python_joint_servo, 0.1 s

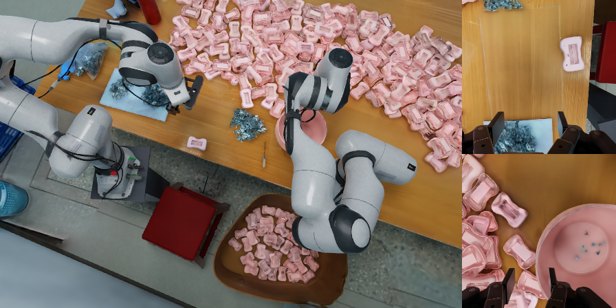R joints -24 -76 62 -165 60 100 85, 257 -309 177, 7 -2 -100, -99 11 -7, 44. L joints 68 55 -121 -157 49 111 15, 212 199 186, 0 0 -100, -96 28 0, 69. Camera -248 -21 1293, 24 1 -97, 5 -100 0
right.servo_j([-0.425, -1.335, 1.081, -2.877, 1.049, 1.753, 1.482])
right.gripper.move(0.044)
left.servo_j([1.184, 0.961, -2.110, -2.732, 0.860, 1.932, 0.264])
left.gripper.move(0.069)

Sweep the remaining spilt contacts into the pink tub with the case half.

right.servo_j([-0.422, -1.331, 1.081, -2.879, 1.054, 1.757, 1.480])
right.gripper.move(0.045)
left.gripper.move(0.068)
